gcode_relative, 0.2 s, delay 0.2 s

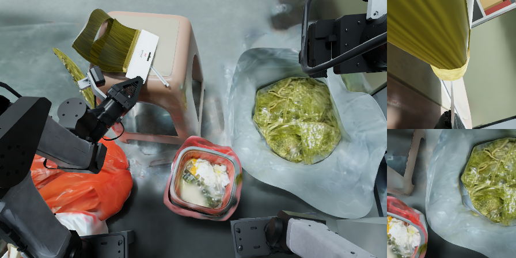R 277 -275 711, 47 1 -88, 0 -100 0, 94. L 403 74 479, 76 -64 -8, -24 -40 88, 1. Camera 75 -41 1011, 33 -3 -95, -9 -100 -1

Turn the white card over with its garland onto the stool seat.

T2 G91 G1 X0.6 Y2.3 Z-0.9 A1.4 B-1.3 C-0.3 S0.0
